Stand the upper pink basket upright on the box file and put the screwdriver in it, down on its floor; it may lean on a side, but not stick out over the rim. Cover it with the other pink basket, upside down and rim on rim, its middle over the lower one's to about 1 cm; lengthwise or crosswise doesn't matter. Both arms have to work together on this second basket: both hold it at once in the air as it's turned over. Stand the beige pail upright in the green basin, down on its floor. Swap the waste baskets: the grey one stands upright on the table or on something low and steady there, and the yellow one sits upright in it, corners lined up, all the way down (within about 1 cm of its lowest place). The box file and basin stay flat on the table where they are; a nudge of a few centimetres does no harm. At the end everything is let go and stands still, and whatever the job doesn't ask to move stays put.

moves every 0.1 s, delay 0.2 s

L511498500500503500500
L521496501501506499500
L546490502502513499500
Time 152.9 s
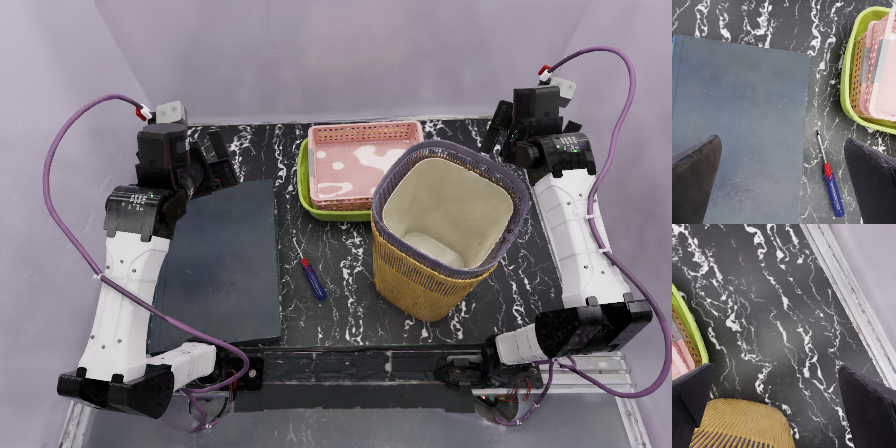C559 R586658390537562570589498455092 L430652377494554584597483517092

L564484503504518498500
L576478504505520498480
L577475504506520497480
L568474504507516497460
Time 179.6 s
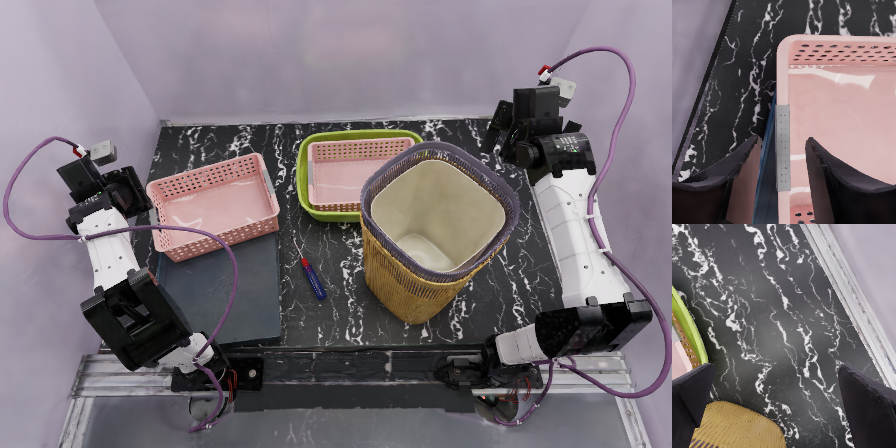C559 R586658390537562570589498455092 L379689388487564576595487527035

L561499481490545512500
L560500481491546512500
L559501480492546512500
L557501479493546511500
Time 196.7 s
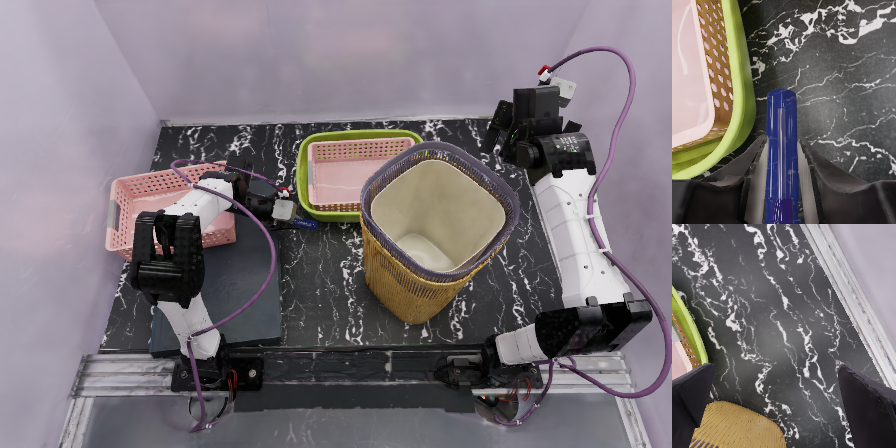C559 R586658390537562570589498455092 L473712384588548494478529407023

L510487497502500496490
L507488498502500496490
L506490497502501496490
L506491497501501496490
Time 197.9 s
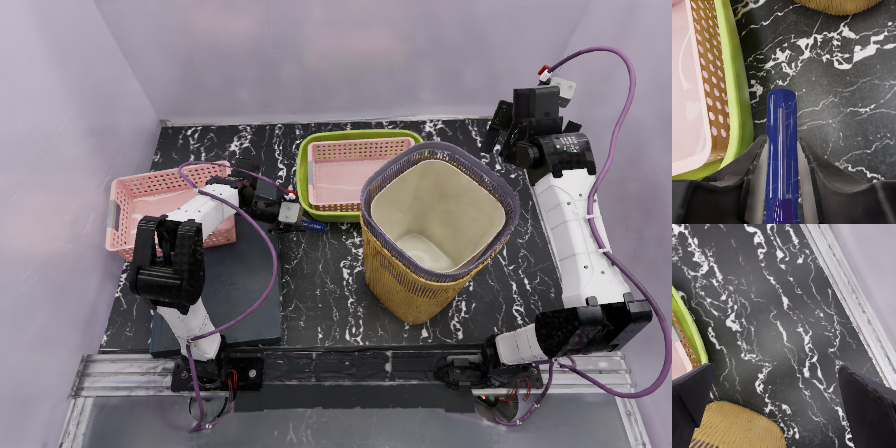C559 R586658390537562570589498455092 L477710382589545493478531407023

L499488496497500501490
L499472495497500501490
L500455495497500501490
L496443499498498500490
L492440500497496499490
L471454505493488498490
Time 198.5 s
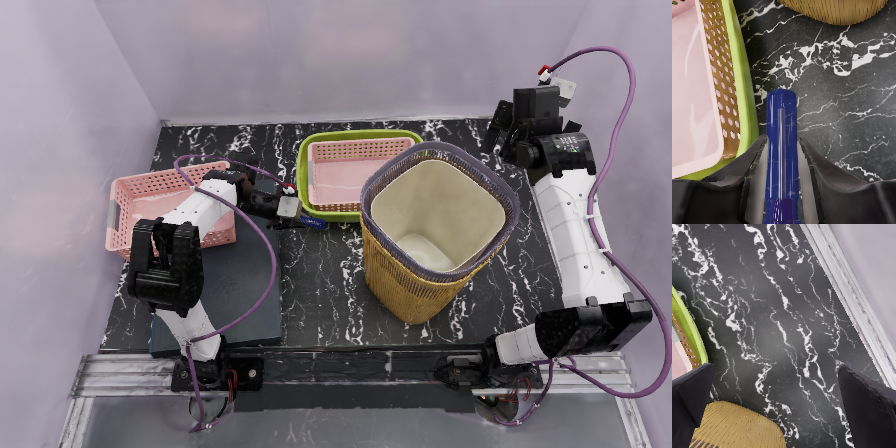C559 R586658390537562570589498455092 L477702383589545493478530407023

L452469511490482497490
L433482518488475497490
L428487521488473496490
L431489521489474496490
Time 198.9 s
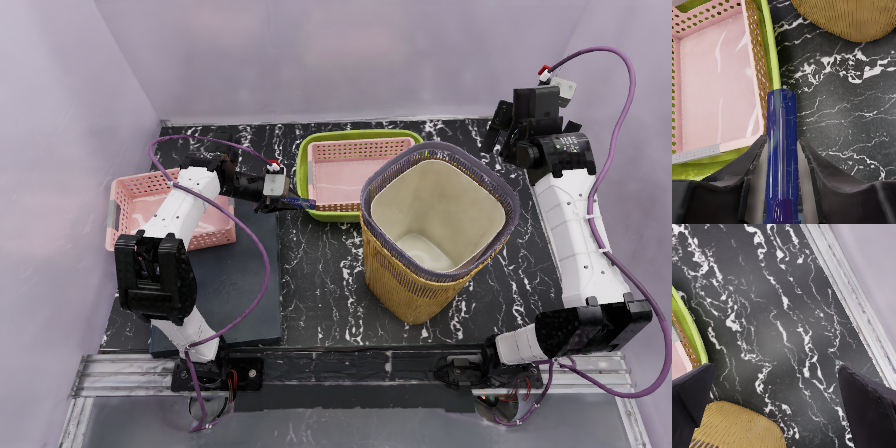C559 R586658390537562570589498455092 L469688386591542503489530405023

L433489521490475495490
L434493521491475495490
L435498522491475495490
L435506523490476495490
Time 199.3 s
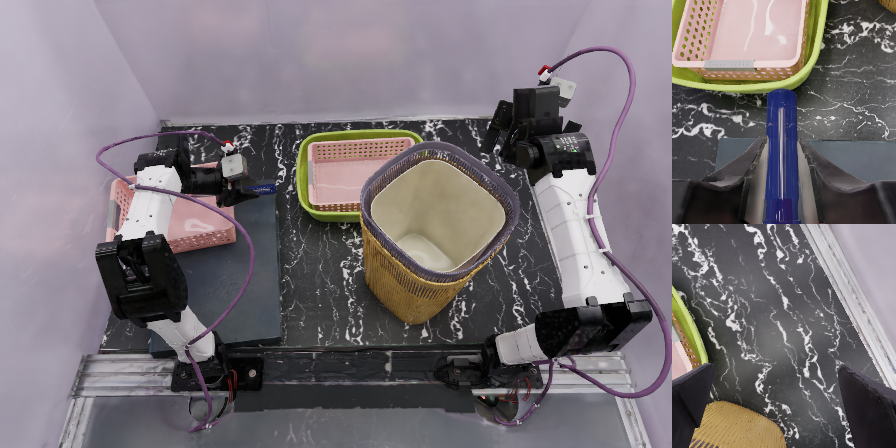C559 R586658390537562570589498455092 L447685394588540525518522404023

L434509527491476495490
L432512530492476495490
L430513530493475496490
L441519526496480498490
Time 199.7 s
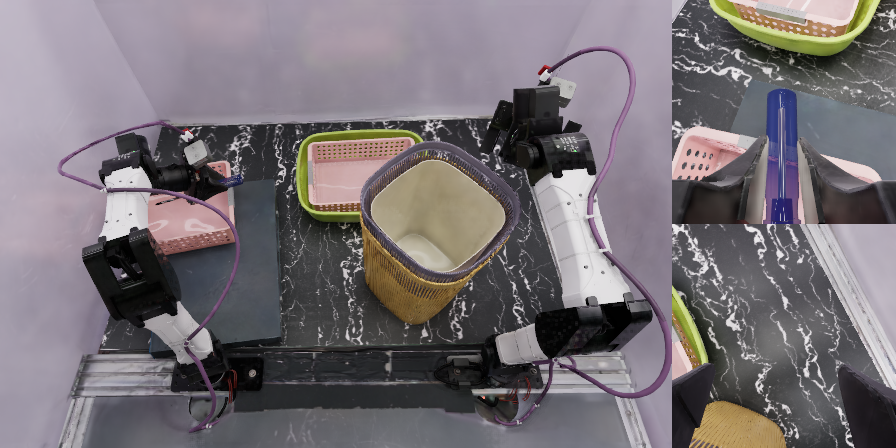C559 R586658390537562570589498455092 L427686399581539544542512410023

L452526523498484500490
L469537517500490502490
L481548511499494502490
L487554507498496502490
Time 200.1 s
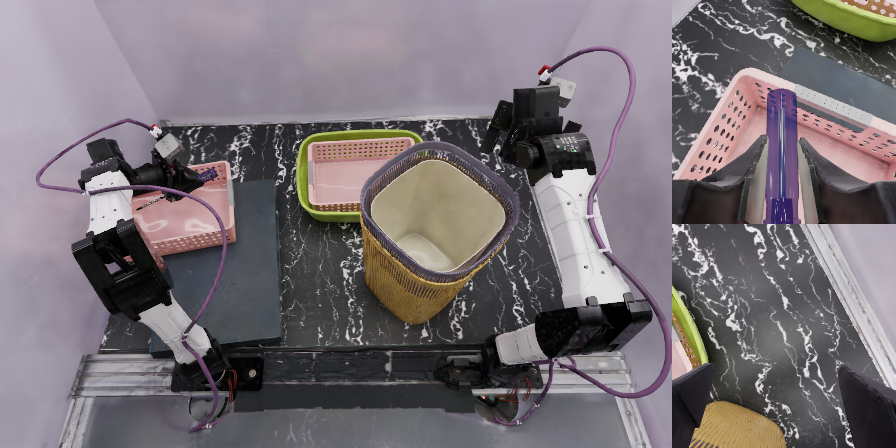C559 R586658390537562570589498455092 L412689405574537557559507419023

L488554506498497503490
L488546506499497503490
L488540505499497503490
L489534504499497503490
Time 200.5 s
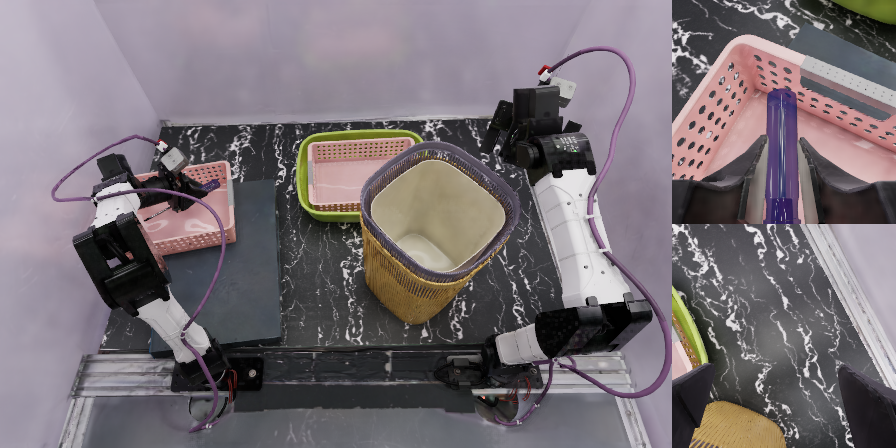C559 R586658390537562570589498455092 L411704406573536557560505420023

L489533503498497503490
L490530502497497503490
L490528501497497502490
L491523500497497502490
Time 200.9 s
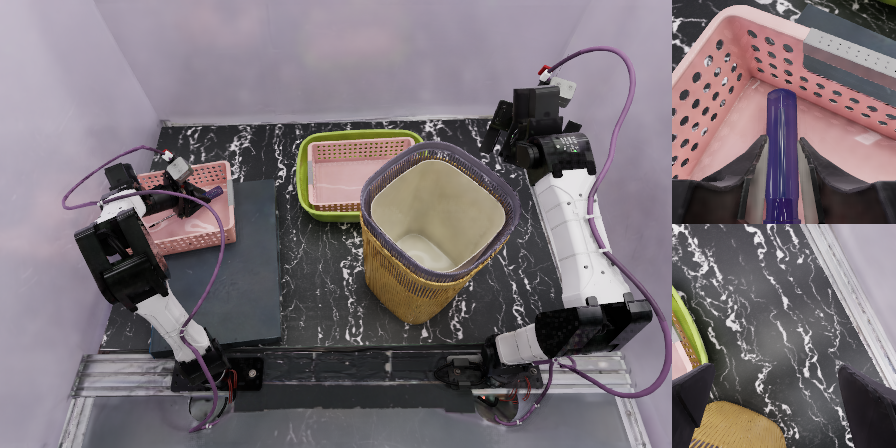C559 R586658390537562570589498455092 L411709406573536558560505420023

L491519500497497502490
L491516500497497502490
L491515500497497502490
L491515500496498502490
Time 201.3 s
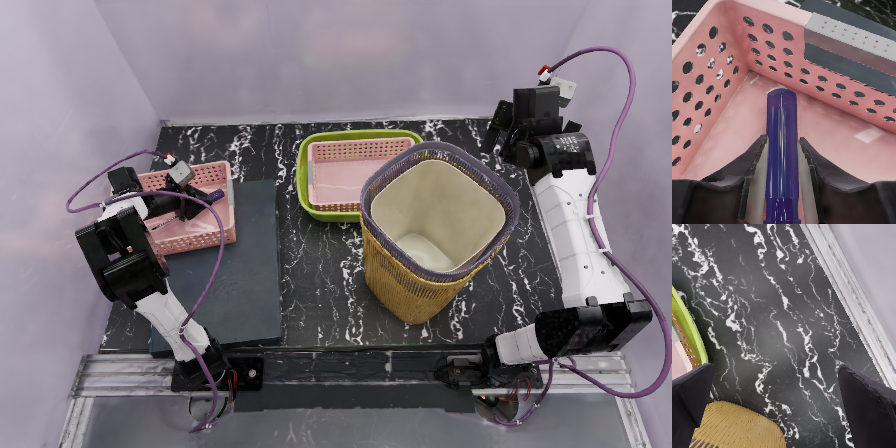C559 R586658390537562570589498455092 L410712406573536558560506420023

L491515499496498502490
L492514499496498502490
L493508500498498502490
L495504500499499503490
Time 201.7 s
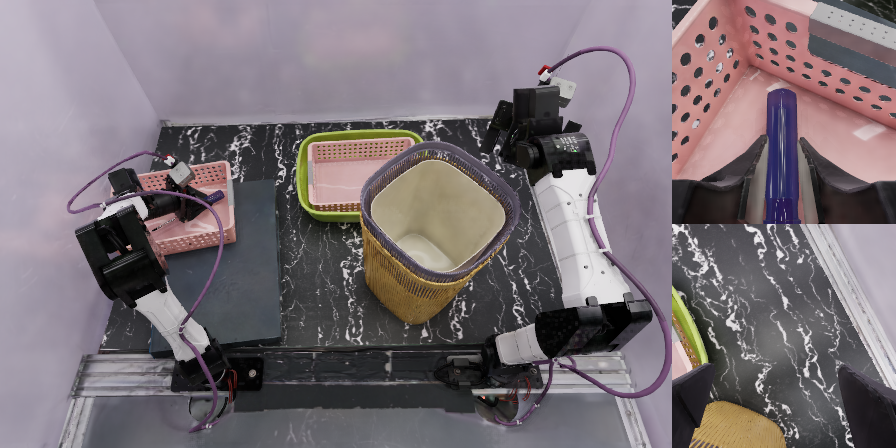C559 R586658390537562570589498455092 L410714406573537558561504421023

L495504500499499503490
L495504500499499503490
L496503500
L496503500
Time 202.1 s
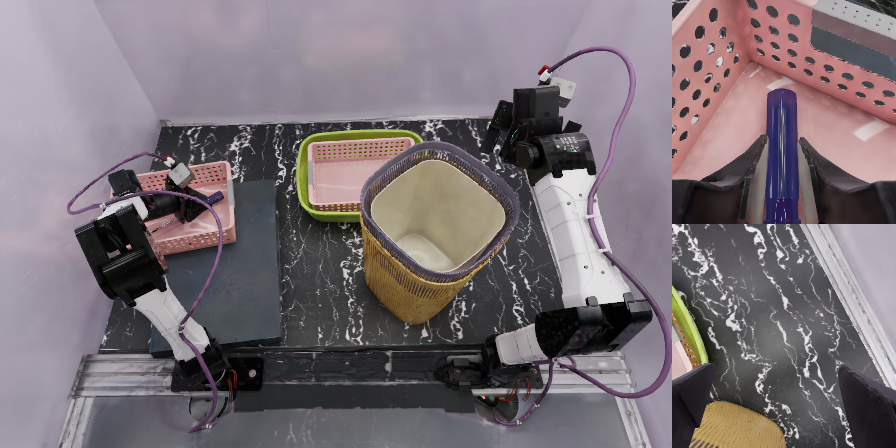C559 R586658390537562570589498455092 L409715406573537558561504421023

L497503500
L498503500
L499503499
L499503499
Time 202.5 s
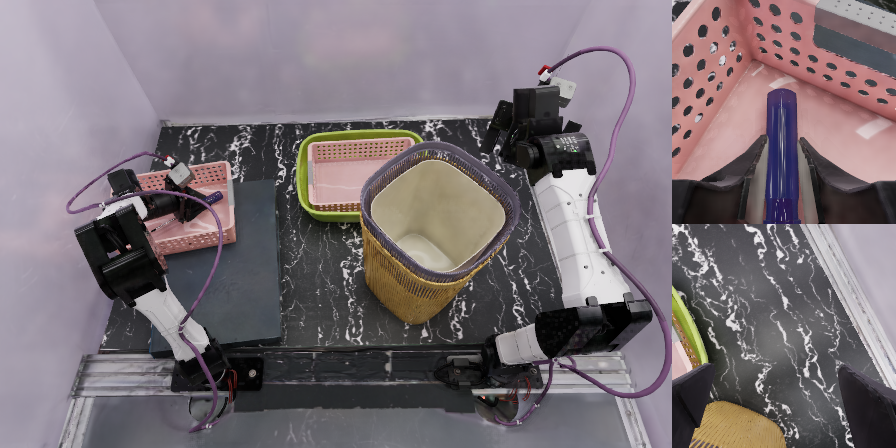C559 R586658390537562570589498455092 L409715406572538558561505421023

L499503499
L499503499
L499503499
L499502499
L499502499
L499502499
L500502499
L500502499
L500502499499499500516
L500502499499499500516
L500502499499500499515
L507494500502502496500
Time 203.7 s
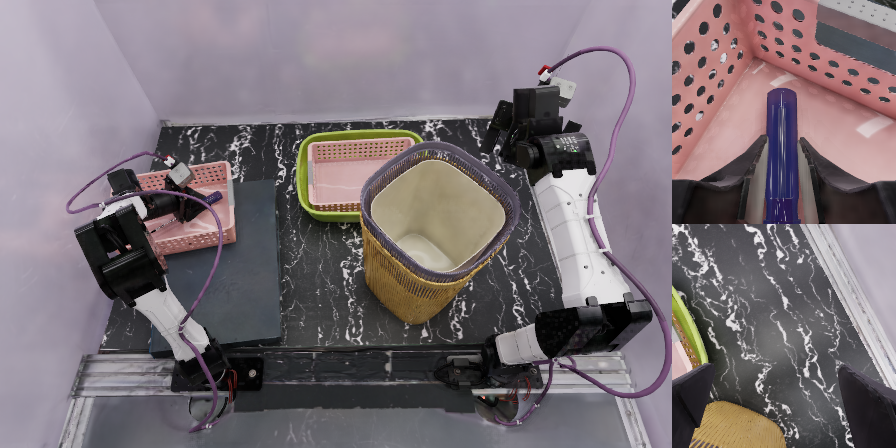C559 R586658390537562570589498455092 L408716406570541559562505422030

L508493500502503496500
L508494500502502496500
L508494500502502496500
L509488498501502495500
L510483496500502495500
L510469495500502495500
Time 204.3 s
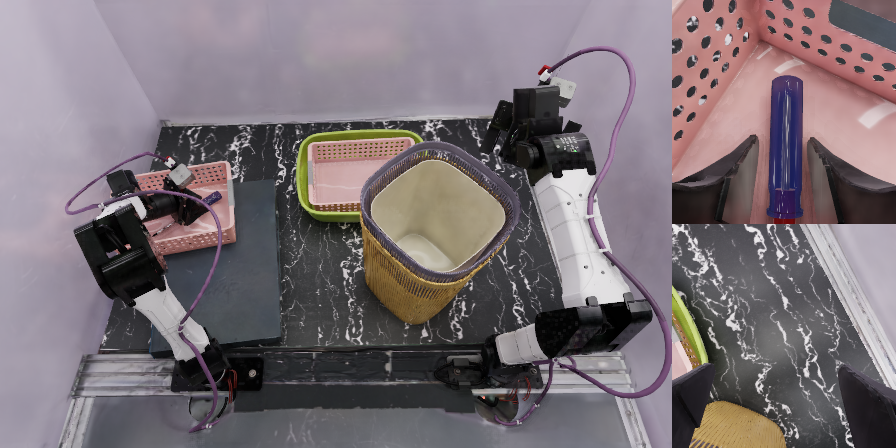C559 R586658390537562570589498455092 L406717406569543559563505423038

L509454496500502496500
L505439500502500499500
L502428505505499501500
L502427506503490503500
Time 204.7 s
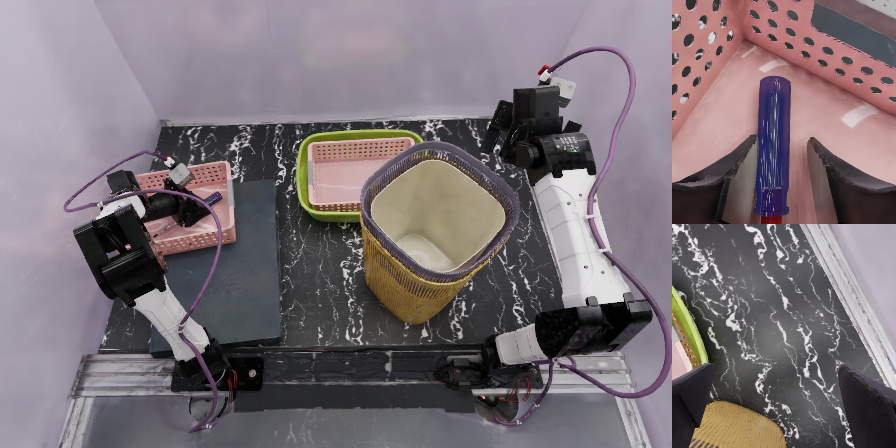C559 R586658390537562570589498455092 L408715404571543556563497423038

L502431507499482505500
L507444506494469507500
L510453508493460509500
L512466506491454510506
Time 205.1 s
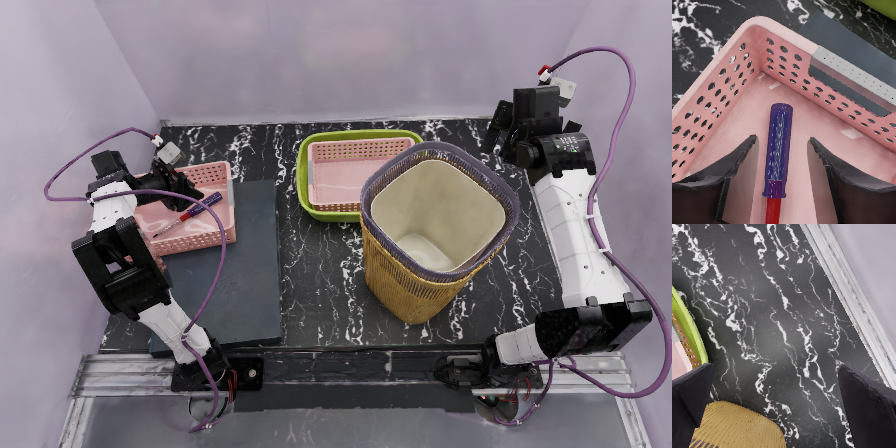C559 R586658390537562570589498455092 L409695404562546563572498431038

L508473505491450510506
L504480505491448511505
L501484504492447511500
L502487503493447511500
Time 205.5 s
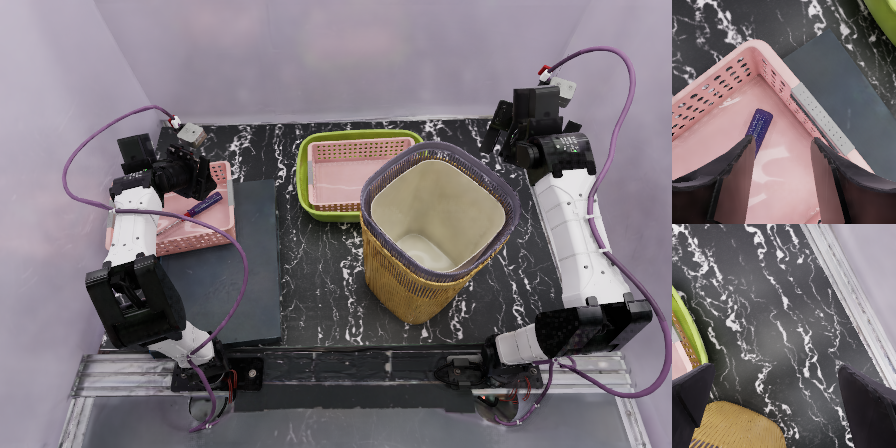C559 R586658390537562570589498455092 L418689403537559572590498455043

L502486503494448511500
L503490508498455511500
L504501511500461509500
L498510507501473507500
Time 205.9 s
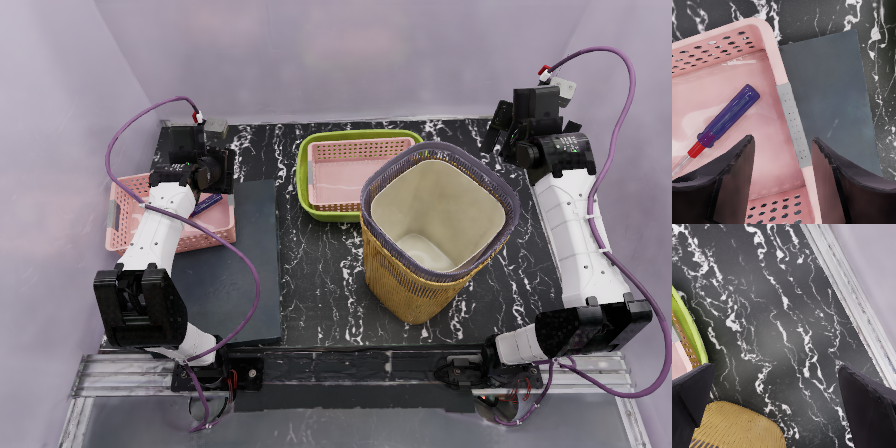C559 R586658390537562570589498455092 L426689402502571570600505492043

L495509506503484505500
L492495508507490503500
L492490508508494503500
L494487510509495502500
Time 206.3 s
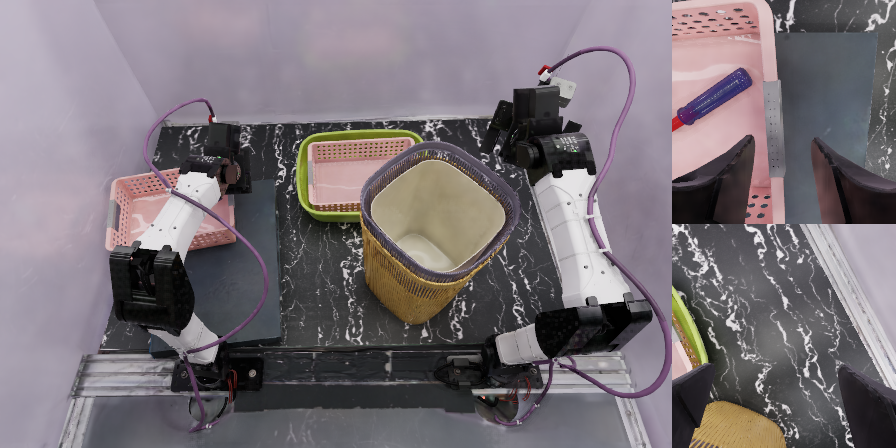C559 R586658390537562570589498455092 L429696402484576563599512512043

L495486510509496502500
L495485511509496502500
L495485511509496502500
L496485511509497502500
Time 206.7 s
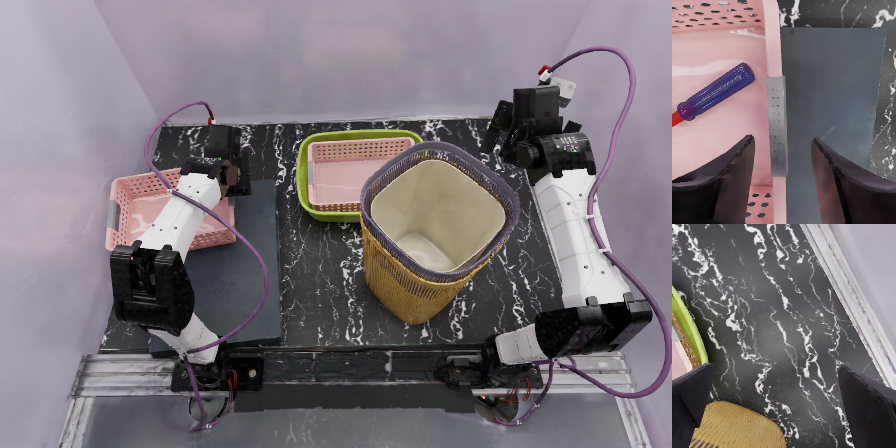C559 R586658390537562570589498455092 L428697402482576562598512514043

L498487508507498501500
L499490505505499500500
L500492502503499500500
L500495500
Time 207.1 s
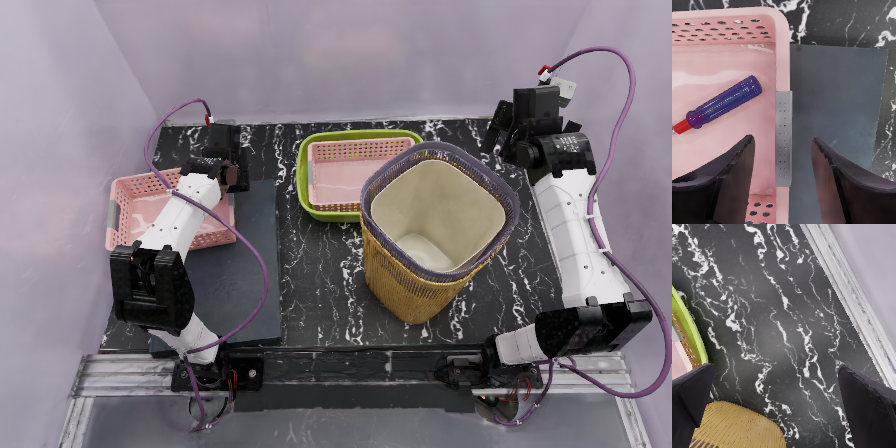C559 R586658390537562570589498455092 L427695404479572566598513517043

hold
hold
hold
hold
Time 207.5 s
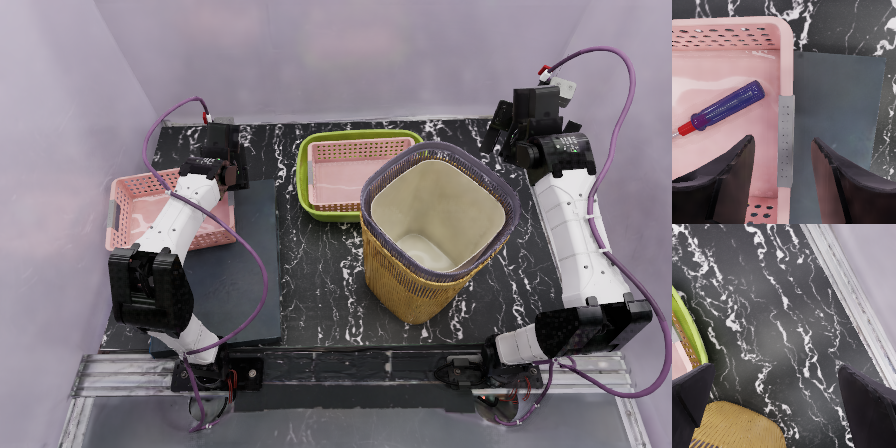C559 R586658390537562570589498455092 L427693404478570567597513519043

L501504501501501500500
L501507502501502500500
L500516502
L499523501501503500500
L499526501501503500500
L499524501501503500500
L499520504502503499500
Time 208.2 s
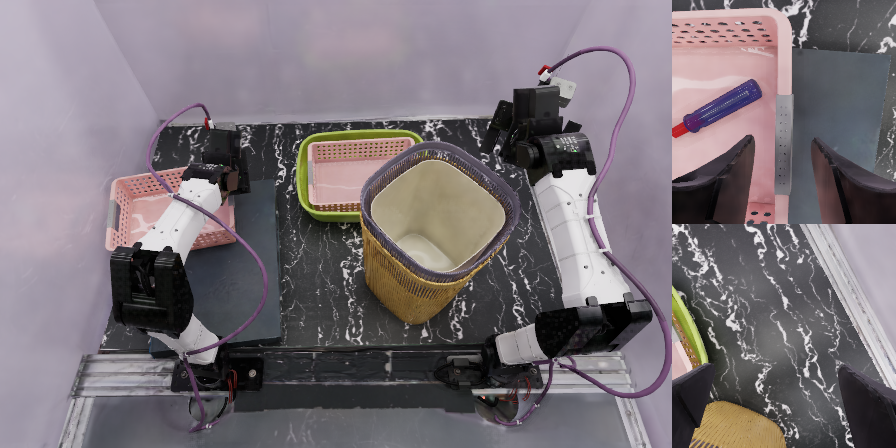C559 R586658390537562570589498455092 L427698404478570567597513519043

L498519504502503499500
L497518503
L498516502500503500500
L499511502
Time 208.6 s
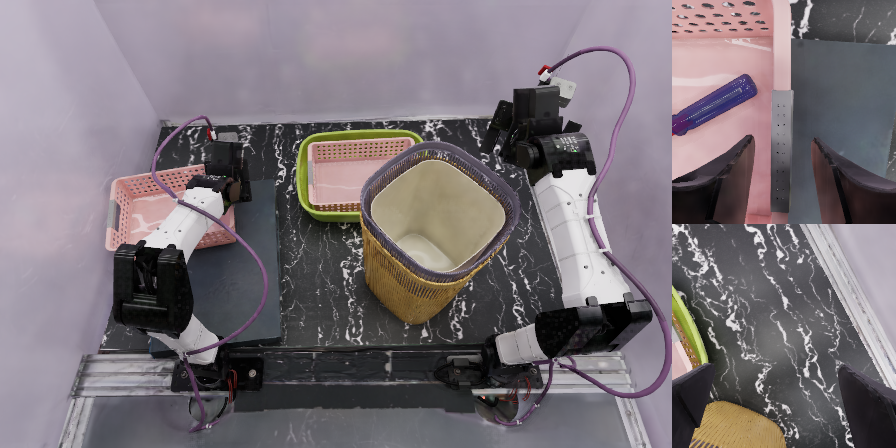C559 R586658390537562570589498455092 L426705403478570568598512518043

L500508502
L500507501498503500500
L500507500498502500500
L500507500498502500460
